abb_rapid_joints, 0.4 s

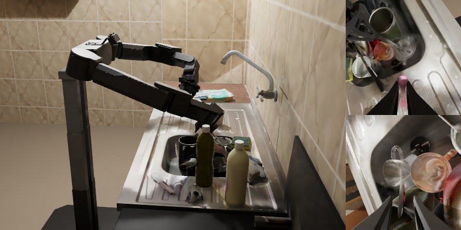R joints -70 7 100 -28 -117 49 83, 512 -45 64, -43 38 -82, 76 -35 -55, 31. L joints 75 -43 -82 82 39 -67 -16, 445 132 169, -5 -59 -80, -91 36 -20, 11. Camera 536 -1773 789, -8 94 -34, 100 9 0
T_ROB_R: MoveAbsJ [-70.4,7.0,100.2,-27.8,-116.6,48.5,82.6], vmax, fine, tool0;
T_ROB_R: g_MoveTo 31.5;
T_ROB_L: MoveAbsJ [75.0,-42.7,-81.5,81.6,39.1,-66.6,-16.1], vmax, fine, tool0;
T_ROB_L: g_MoveTo 11.3;

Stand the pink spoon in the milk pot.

T_ROB_R: MoveAbsJ [-69.3,6.1,100.2,-27.2,-116.0,48.4,81.8], vmax, fine, tool0;
T_ROB_R: g_MoveTo 32.0;
T_ROB_L: g_MoveTo 0.0;
